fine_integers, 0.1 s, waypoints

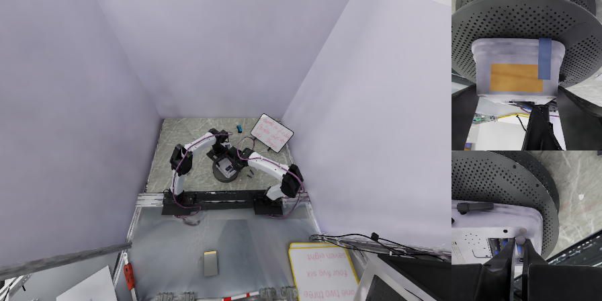R 195 -80 124, 30 -5 -95, -73 -66 -20, 10. L 243 8 120, -16 -14 -98, 68 -73 -1, 84. Camera -160 12 972, 50 -3 -87, 1 -100 3
19454,-7958,12417,-27478,12644,-4491,971,24263,843,11992,28484,11152,-3100,8411

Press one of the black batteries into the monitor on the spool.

19275,-7727,12482,-27444,12421,-4526,0,24402,2145,9284,29355,11648,-2846,4280
